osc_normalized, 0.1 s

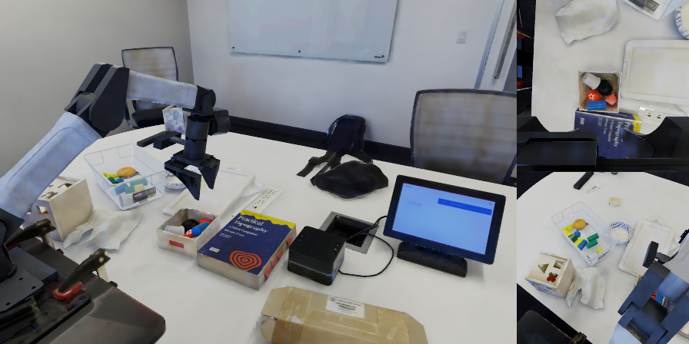R 460 -105 169, -12 15 -98, 98 16 -9, 74. Camera -145 -630 615, 77 45 -44, 50 -86 0

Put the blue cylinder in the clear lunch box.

[-0.001, -0.001, -0.014, -0.001, 0.005, 0.002, -1.00]
